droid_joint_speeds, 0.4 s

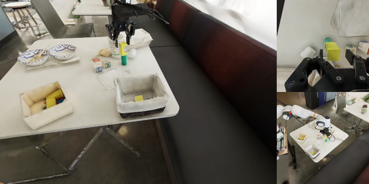R joints -23 53 4 -68 -4 121 -68, 708 -265 117, -1 0 -100, -76 65 1, 60. Camera 114 -511 408, 70 18 -69, 28 -96 2

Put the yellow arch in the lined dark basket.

[-0.01, -0.01, 0.02, 0.00, -0.02, -0.03, 0.03, 0.33]
